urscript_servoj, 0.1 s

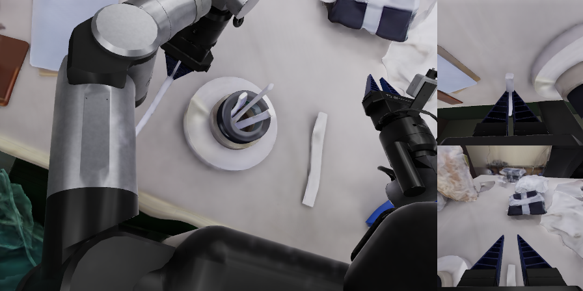R joints -39 -77 49 -126 -7 49 -10, 508 -236 232, 89 14 -44, 16 -99 0, 31. L joints -77 35 -67 -48 85 96 72, 396 197 84, -29 6 -95, -21 -98 0, 9. Camera 93 230 849, 22 -23 -95, 27 -92 29
servoj([-0.6871, -1.3375, 0.8570, -2.2024, -0.1218, 0.8620, -0.1760]) # right
rq_move(178) # right
servoj([-1.3370, 0.6069, -1.1643, -0.8307, 1.4874, 1.6690, 1.2623]) # left
rq_move(232) # left

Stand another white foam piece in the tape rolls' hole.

rq_move(176) # right
servoj([-1.3786, 0.6885, -1.1539, -1.0701, 1.4842, 1.6950, 1.2335]) # left
rq_move(247) # left
